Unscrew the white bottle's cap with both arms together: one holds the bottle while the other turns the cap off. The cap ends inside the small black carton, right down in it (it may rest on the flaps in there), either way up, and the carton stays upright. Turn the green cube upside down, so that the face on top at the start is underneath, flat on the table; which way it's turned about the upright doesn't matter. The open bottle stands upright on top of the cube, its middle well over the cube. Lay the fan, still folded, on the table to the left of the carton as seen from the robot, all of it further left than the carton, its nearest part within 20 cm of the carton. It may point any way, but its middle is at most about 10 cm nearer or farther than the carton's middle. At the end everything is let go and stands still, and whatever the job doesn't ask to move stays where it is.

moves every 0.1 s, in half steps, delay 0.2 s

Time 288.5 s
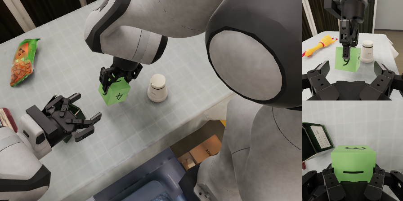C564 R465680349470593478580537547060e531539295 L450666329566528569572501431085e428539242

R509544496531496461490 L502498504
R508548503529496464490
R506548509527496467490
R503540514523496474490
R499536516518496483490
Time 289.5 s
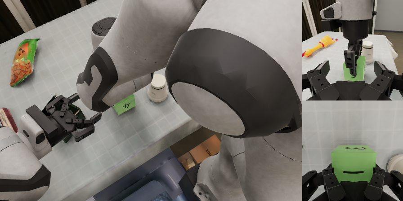C564 R469690346500600496585502552060e520542291 L451666329567527569572500431085e428539242

R488522519508498498490
R487516520508496498490 L498500503
R487512520507496500490 L496500502
R486508519506496501490
R485508517506496501490
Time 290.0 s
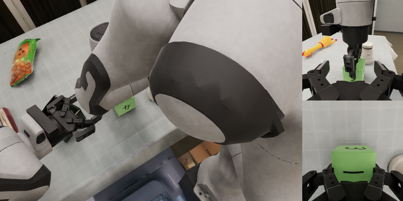C564 R469693346501600497586500551060e517543290 L451666329567527569572499431085e427540243

R487508518506494501490
R489508514506496499490
R494508510
R496506507
R498502503
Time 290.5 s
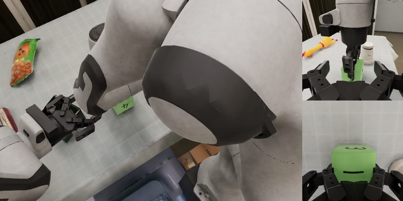C564 R467693348501600500585500552060e515544290 L451666329567526570572499431085e427540243

hold
R501496498
R501494498
R502494497
R502494497
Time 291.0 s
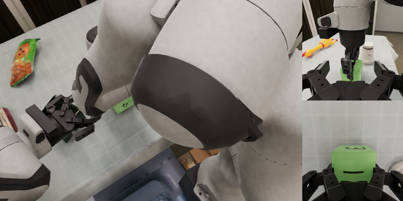C564 R467694348502600501585498553060e513545290 L451666329567526570572499431085e427540243

R502494497
R502494497
R502494497
R500496496
R500496496
R500496496
R500496496
R500496496
R503498495
R503500495
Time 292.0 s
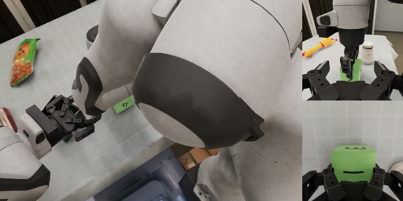C564 R466694349501600501585499552060e513545290 L451666329567527569572499431085e427540243

R502500497
R501500498
hold
hold
R500500500500498500525
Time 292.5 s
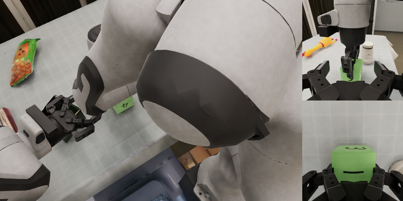C564 R467694348501600500585499552060e514544290 L451666329567527569572499431085e427540243

R500500500500498500525
R500500500500498500525
R500500500500498500518
R500500500500498500507
hold
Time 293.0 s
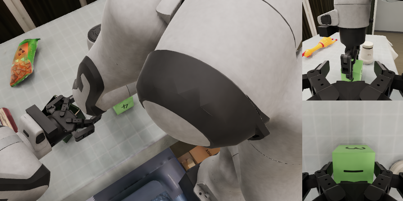C564 R467693348501600500585499552084e514544290 L451666329567527569572499431085e427540243

hold
hold
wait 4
R502464501500502500500
R502428501
R514410500499522502500
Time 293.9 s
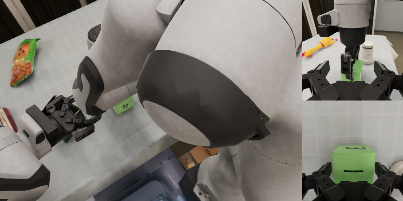C564 R467693349501600501584498554085e518543291 L451666329567527569572499431085e427540243

R524406491494540506500
R536422484492554509500
R544440485490558508500
R546456491492558505500
R548466499496560502500
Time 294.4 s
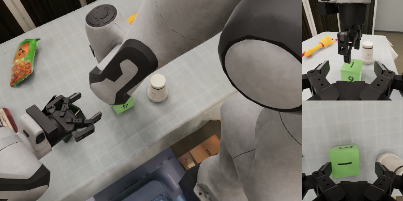C564 R472679351502600502593498536085e537539295 L451666329567527569572499431085e427540243

R545472504497560501500
R542476505498560499500
R542478505498558499500
R542480507498558499500
R543482506498560499500
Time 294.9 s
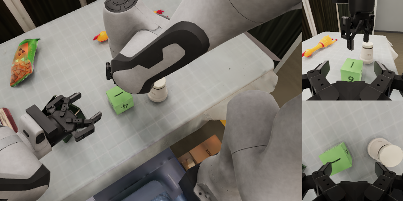C564 R481673353500600500600500501085e553538296 L451666329567527569572499431085e427540243

R545482507498560499500
R548482506498560496500
R550484507498560496500
R554486508498558499500
R551490508498552499500
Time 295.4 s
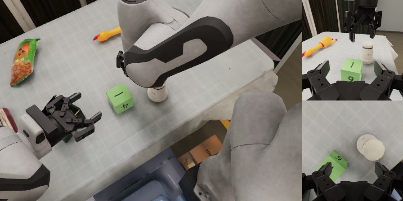C564 R489671355500600500594500466085e561539293 L451666329567527569572499431085e427540243

R546492505498544499500
R539500501499536497500
R529504499499530497500
R523510498498524496500
R519512500498522496500
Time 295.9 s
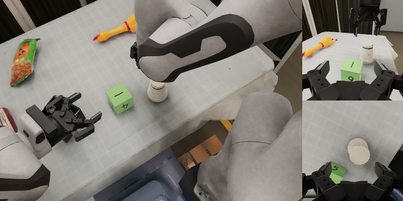C564 R497670357499600500582501443085e566539290 L451666329567527569572499431085e427540243

R518512502499520497500
R518514504499520497500
R517516506499520497500
R513512506501516498500
R507512504501512498500
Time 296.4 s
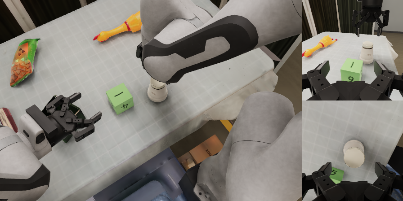C564 R500671357500600499577500436085e566539289 L451666329567527569572499431085e427540243

R504510505501508498500
R501508506501506498500
R501508506501506498500
R501508506501506498500
R501508506501506498500
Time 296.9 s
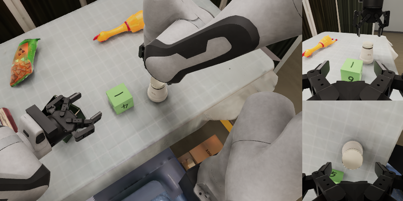C564 R501671357499600499575500434085e566539289 L451666329567527569572499431085e427540243

R502508504
R504508505
R504508505
R502506504
R501504503
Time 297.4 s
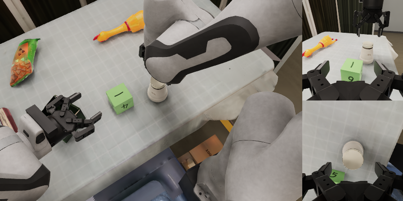C564 R501672357499600499574500432085e566539289 L451666329567527569572499431085e427540243

hold
R498498503
R498496503
R496496502
R496496502
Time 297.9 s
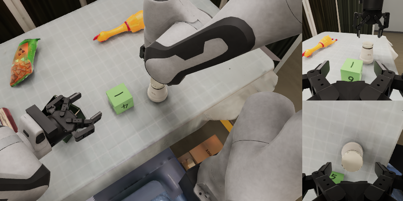C564 R502673357500600499573500432085e565539289 L451666329567527569572499431085e427540243

R496496502
R497496501
hold
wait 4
R499518497498500499487
R499536497498500499487
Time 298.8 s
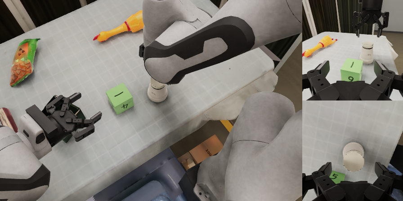C564 R501672358500600500574500432085e564539290 L451666329567527569572499431085e427540243

R498546496498500499488
R497554498
R496548495
R498538496
R498524496
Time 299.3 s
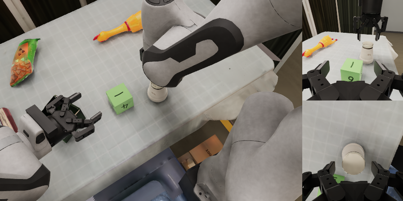C564 R501677358501600500573499432071e560538291 L451666329567527569572499431085e427540243

R497514498
R497508498499498506500
R497506498499498506500
R497506498499498506500
R496506495499498506500
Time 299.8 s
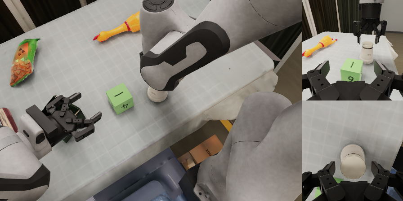C564 R501680358503600500573498431071e555538294 L451666329567527569572499431085e427540243

R496506495
R499506494
R499504494499500502460
R499502497500500500460
R500500500500500500460
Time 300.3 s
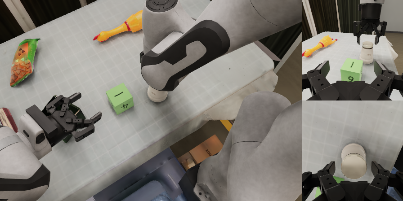C564 R501681357500600500573500432069e555538294 L451666329567527569572499431085e427540243

R500500500500500500460
R500500500498500499460
R500500500498500499460
R500500500501500498460
hold
